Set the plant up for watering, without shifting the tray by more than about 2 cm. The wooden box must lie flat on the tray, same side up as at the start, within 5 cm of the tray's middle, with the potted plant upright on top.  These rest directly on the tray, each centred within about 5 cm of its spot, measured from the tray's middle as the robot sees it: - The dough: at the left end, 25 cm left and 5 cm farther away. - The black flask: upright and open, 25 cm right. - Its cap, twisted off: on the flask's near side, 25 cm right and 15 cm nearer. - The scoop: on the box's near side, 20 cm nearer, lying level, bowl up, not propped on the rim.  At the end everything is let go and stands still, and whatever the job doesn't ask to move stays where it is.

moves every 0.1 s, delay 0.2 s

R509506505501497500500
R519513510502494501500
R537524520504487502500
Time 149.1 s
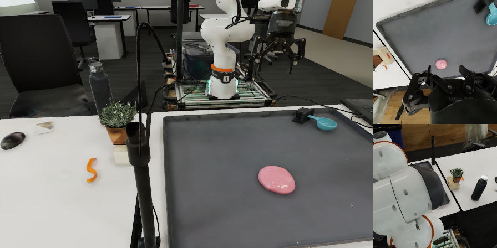C531 R568560420495598479599503488087e551462547

R551533527505482502500
R561540531506478502500
R566544533506477501500
R567545533506476500500
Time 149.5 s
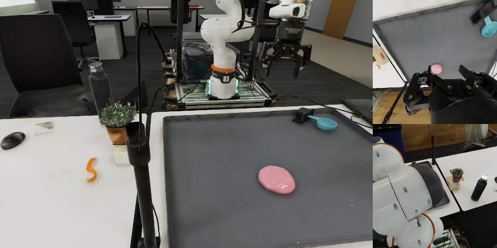C531 R578567427494598483600506500087e551462546

R567546533506476500500
R567546533506476499500
R568546533507476499500
R568546533507475498500
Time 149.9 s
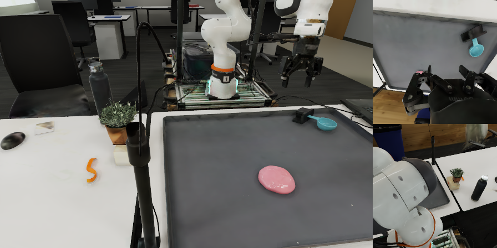C531 R598580438495599488597508524087e553462541

R569546532507475498500
R568544530507476498500
R567542527507477498500
R555534518506481498500
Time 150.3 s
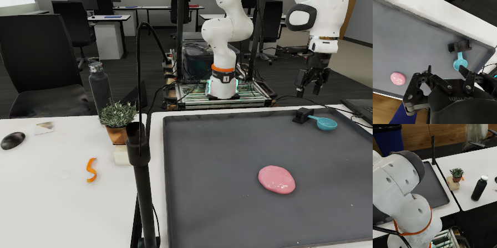C531 R618594450497600493588505547087e557463531

R544527510504485498500
R527516501502491499500
R515508495501494499500
R508502493500496499500
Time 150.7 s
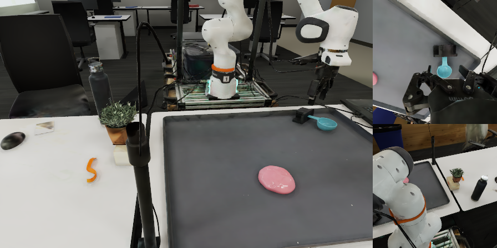C531 R633604459499600499579501562087e563465521

R505499493499497499500
R504498494
R503498494
R502499495
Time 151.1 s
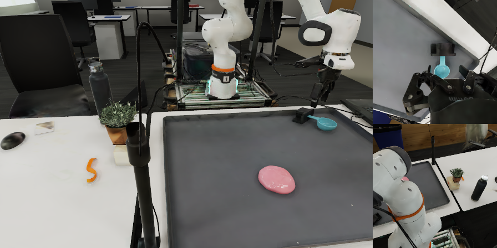C531 R635606459500600500577500564087e565466518

R501500496
R500501497
R500501498
hold
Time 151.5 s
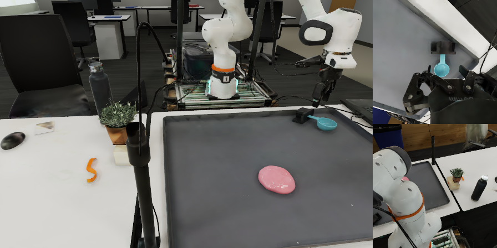C531 R636605458501600499576500565087e565466518

hold
hold
hold
hold
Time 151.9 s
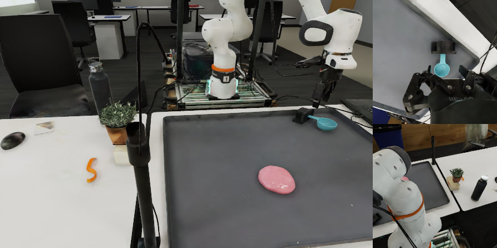C531 R636606458501600500576500565087e565467518

R492498510
R485497519
R476506532500501500500
R469513542
R472525539
R477534531
R485534520
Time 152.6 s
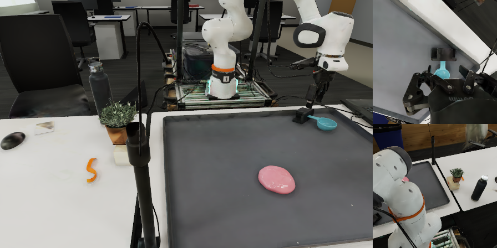C531 R631609464500600500576500565087e564466519

R491533512499503500500
R495523506500504500500
R497514503501504500500
R498506502500504500460
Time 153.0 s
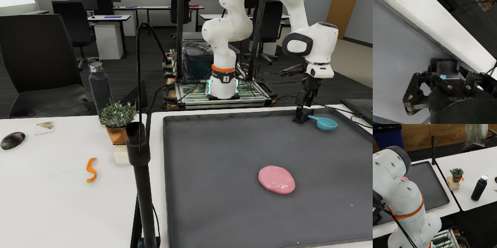C531 R627619469500600499575500566087e565467517

R499501500500503500460
R500499500499503501460
R499499500499503501460
R499499501499502501460
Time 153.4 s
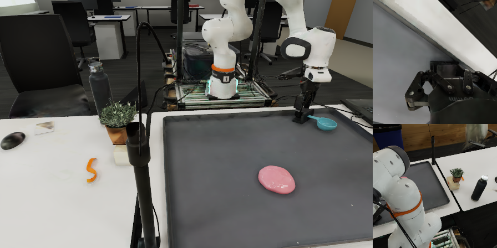C531 R627621470501600500576499566068e566468514

R499499501500502500460
R499499501500501500460
R499499501500501500460
hold
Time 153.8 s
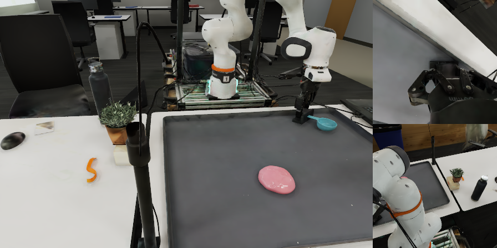C531 R627621470500600499577500564055e566468514

hold
hold
hold
hold
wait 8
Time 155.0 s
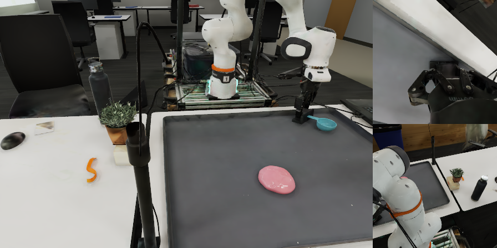C531 R627621470500600500578500563055e566468514

R499488500500501500490
R499477499500503500490
R493477495500513501490
R486480492500522501490
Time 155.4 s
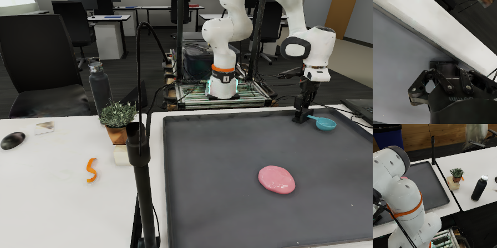C531 R626620470501600500579499561055e565468515

R477488488500536502490
R470495484501547502490
R466499481501554502490
R465501479502557502490
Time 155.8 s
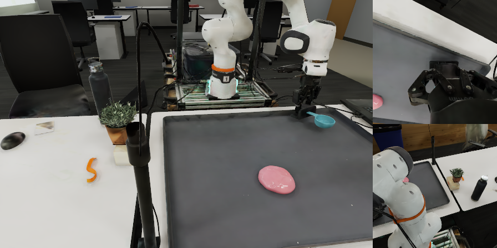C531 R624615467502600499592499540055e563465520

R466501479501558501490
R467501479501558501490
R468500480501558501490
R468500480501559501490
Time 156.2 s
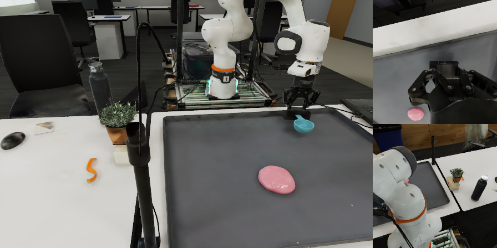C531 R614615460501600499599499483055e561465521

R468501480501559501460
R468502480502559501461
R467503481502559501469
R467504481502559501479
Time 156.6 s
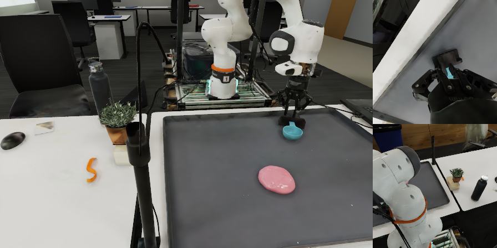C531 R605614454500600498571498430025e559465520

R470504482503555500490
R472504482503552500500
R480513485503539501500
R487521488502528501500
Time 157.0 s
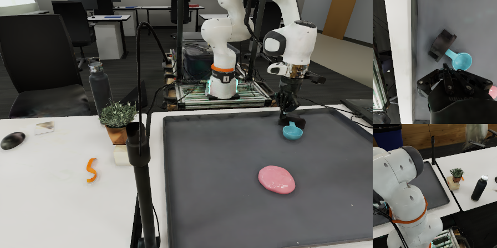C531 R597614449500600498526498404000e557465520

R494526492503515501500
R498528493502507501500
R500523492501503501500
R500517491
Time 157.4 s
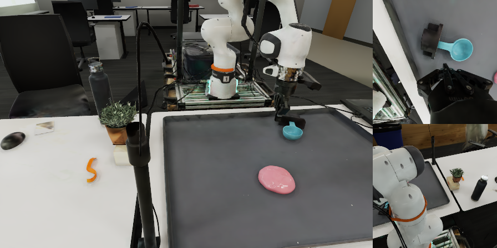C531 R591617447500600499491499400000e557465517

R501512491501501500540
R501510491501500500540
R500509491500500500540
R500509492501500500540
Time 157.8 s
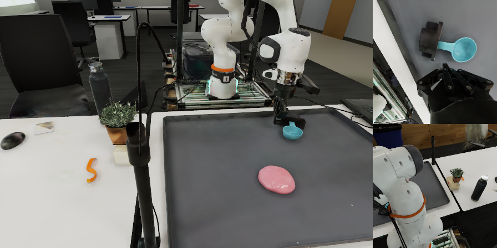C531 R591619447499600500489500401007e557467513

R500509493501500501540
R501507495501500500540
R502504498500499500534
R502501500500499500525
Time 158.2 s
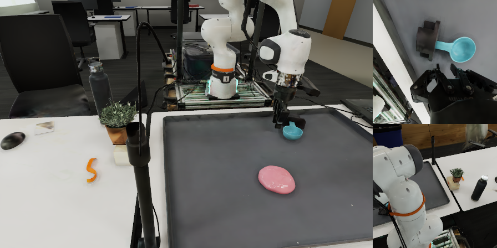C531 R591621445499600500489500401046e557467511

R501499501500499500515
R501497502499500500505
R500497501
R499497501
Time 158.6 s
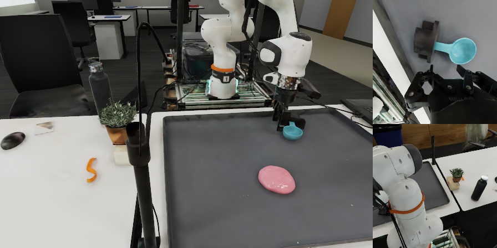C531 R592622445499600501489501401076e558468509

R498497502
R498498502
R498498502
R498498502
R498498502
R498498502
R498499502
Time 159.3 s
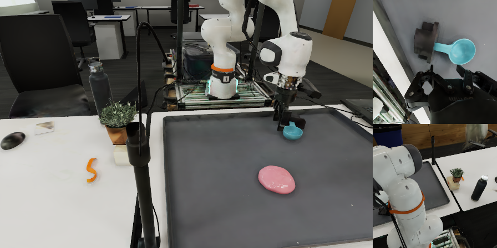C531 R592622445500600500489500401075e558468509

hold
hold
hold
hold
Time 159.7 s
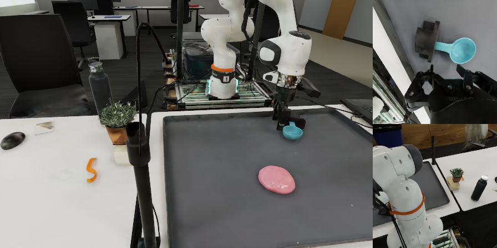C531 R591622445499600500489500401075e557468510

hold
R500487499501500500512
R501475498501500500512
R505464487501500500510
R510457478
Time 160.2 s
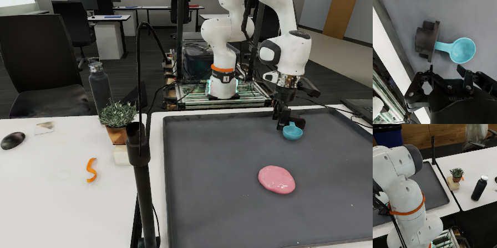C531 R591621445499600499489499401082e557467511

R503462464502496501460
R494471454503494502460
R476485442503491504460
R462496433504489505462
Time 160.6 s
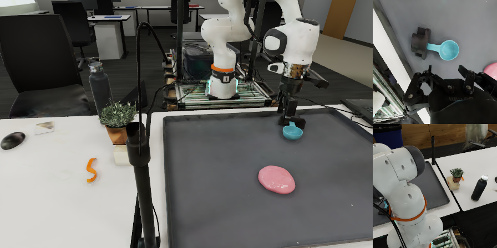C531 R592611439498600497488496401084e556465517

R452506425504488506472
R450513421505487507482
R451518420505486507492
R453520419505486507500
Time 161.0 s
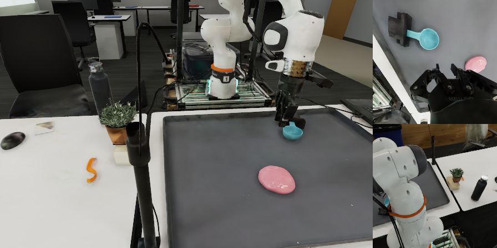C531 R580604419494600494497494400039e554467511

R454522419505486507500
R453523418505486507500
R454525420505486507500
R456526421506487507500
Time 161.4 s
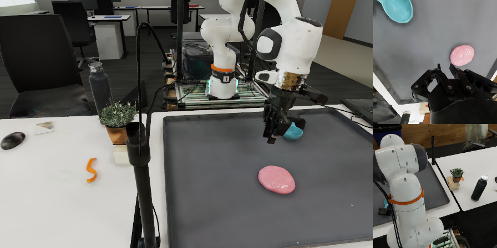C531 R564606396487599493509494401035e552474496

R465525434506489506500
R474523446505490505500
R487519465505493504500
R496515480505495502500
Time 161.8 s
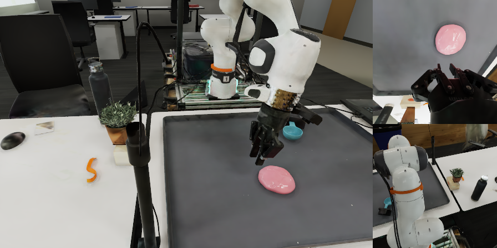C531 R550610376481598492519496402035e549484483

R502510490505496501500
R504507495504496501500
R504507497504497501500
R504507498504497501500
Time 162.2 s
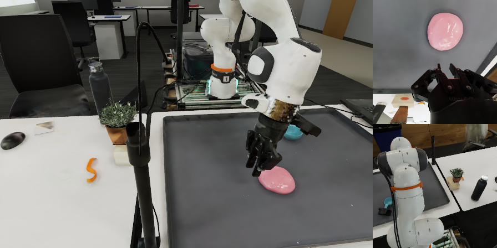C531 R547613370480598492522497403035e549490478

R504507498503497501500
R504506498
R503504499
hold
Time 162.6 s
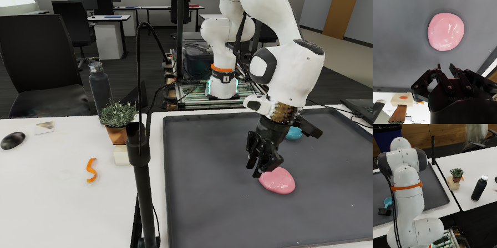C531 R548614369479598494525499403035e549491476

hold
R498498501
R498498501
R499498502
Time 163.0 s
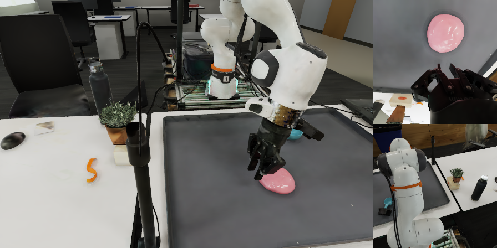C531 R549615369479598495526500403035e550492476

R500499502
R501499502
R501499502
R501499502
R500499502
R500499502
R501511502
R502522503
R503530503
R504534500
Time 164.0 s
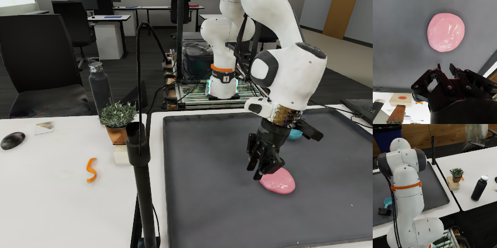C531 R548615369478598495525501403035e550492475

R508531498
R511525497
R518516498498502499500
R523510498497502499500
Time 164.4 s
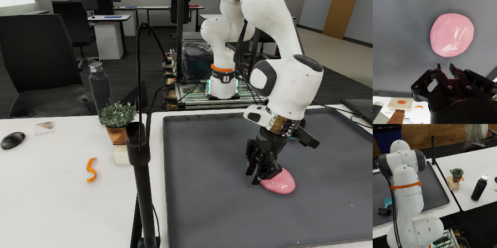C531 R549623371479598497526503404035e551495474

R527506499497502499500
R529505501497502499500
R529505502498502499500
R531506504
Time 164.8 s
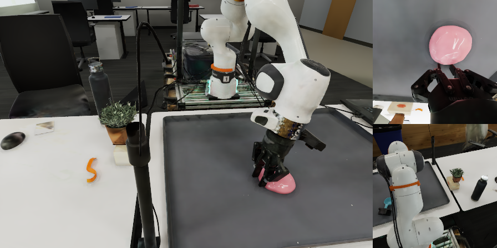C531 R555625372479598497526502404035e553496473

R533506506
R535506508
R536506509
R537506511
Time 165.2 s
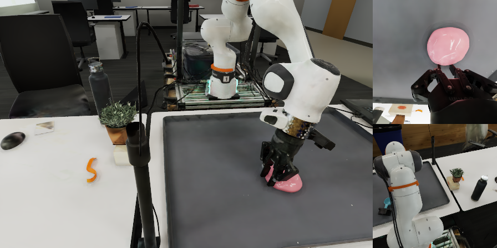C531 R561625372479598496526501403035e555496473

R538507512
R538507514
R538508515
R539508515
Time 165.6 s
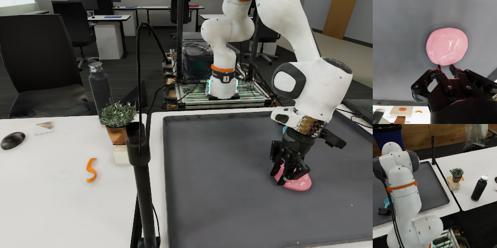C531 R569624373479598495526500403035e558496474

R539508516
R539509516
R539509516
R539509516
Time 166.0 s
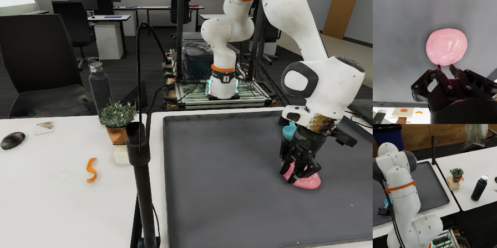C531 R577624375479598495526500403035e562495474

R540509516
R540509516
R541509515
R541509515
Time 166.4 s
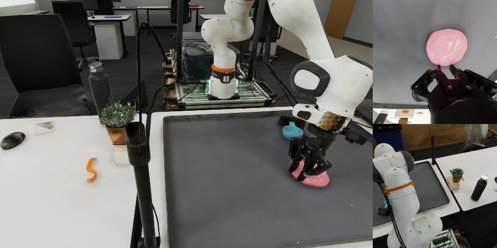C531 R585624377479598494526500403035e565495475

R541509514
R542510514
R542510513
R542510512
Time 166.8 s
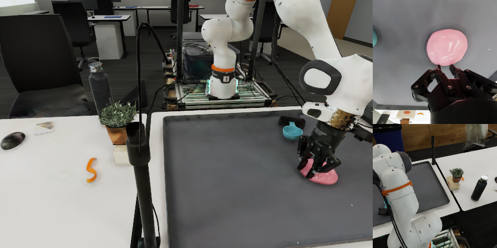C531 R592624380478597494526500404035e568495476

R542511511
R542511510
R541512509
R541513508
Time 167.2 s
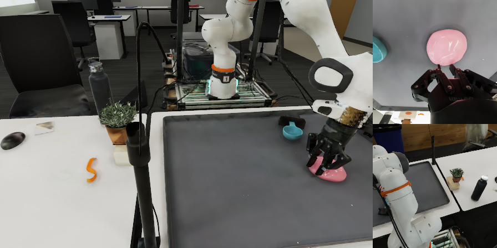C531 R601623383478597494527500404035e571495477

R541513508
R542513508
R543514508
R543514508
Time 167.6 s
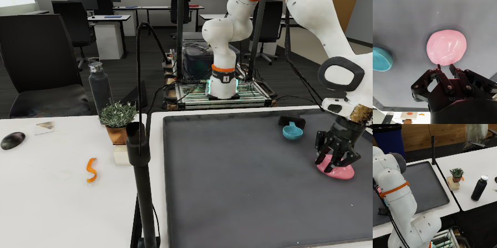C531 R609623385478597494527500404035e574496478

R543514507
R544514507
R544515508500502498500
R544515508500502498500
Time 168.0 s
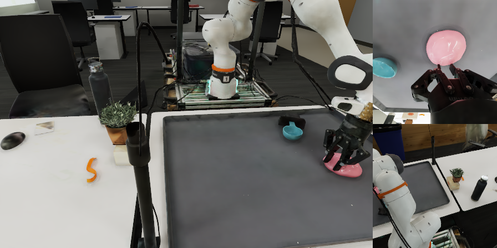C531 R616623387478597494527501404035e577497478

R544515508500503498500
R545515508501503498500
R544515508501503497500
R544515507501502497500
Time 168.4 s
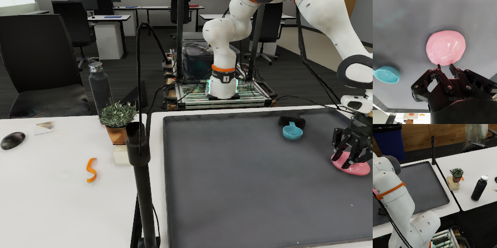C531 R624623390477597494527500404035e581499479

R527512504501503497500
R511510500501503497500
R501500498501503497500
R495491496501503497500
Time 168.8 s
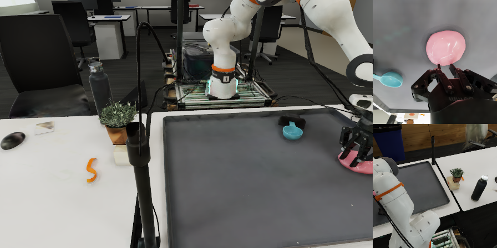C531 R630623391477597494527500404035e583500479

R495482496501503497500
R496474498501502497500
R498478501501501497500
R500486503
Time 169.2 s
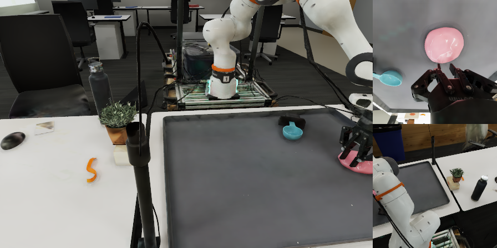C531 R629620389477597494526500403035e582500479

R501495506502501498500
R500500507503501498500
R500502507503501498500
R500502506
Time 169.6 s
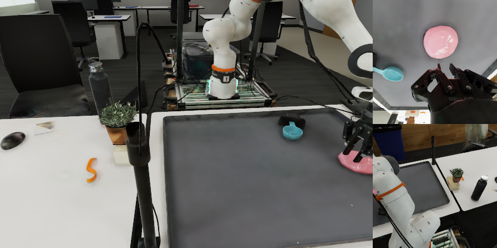C531 R629615388478597493525499403035e581497480

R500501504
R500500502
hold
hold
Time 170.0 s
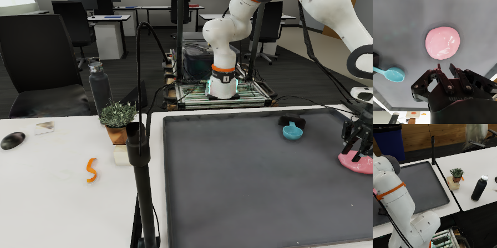C531 R629616390479598495525500403035e581497480

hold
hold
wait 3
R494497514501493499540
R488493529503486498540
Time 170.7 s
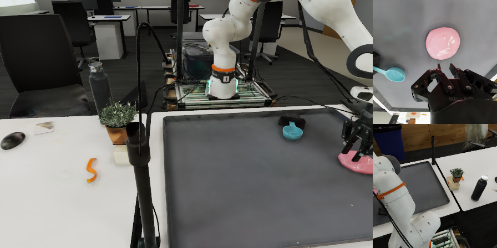C531 R629616390480598495525501403035e580496480

R478487553505475495540
R470481571506466492539
R463477586506460490529
R457474595505457490520
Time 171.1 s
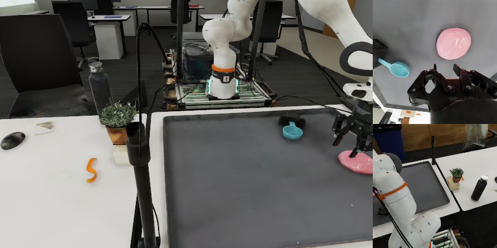C531 R626615398481598498540506409062e576491484

R455475598503456490510
R455477598502456490500
R461482581499463491500
R468486564498471492500
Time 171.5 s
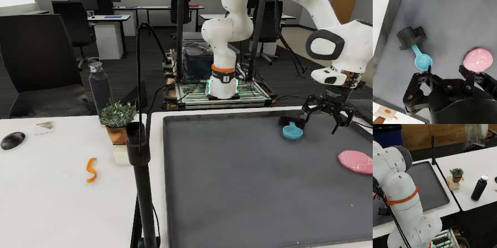C531 R616610424492600502576508435087e565474500

R479490536496482495500
R489493515495490497500
R497495500495496498500
R502497494496498498500
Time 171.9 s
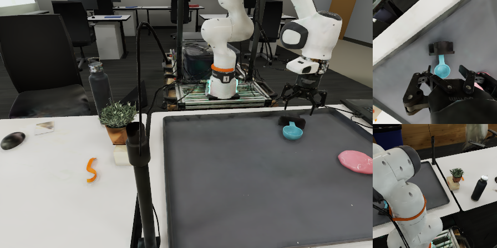C531 R607606444498600503591504459087e559466518

R504498492497499497500
R504498491497500497500
R503498493
R502499495
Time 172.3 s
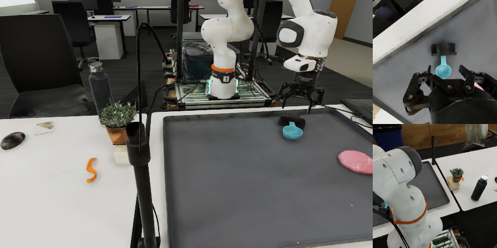C531 R606606445498600501592502462087e558465521

R502500498
hold
hold
hold
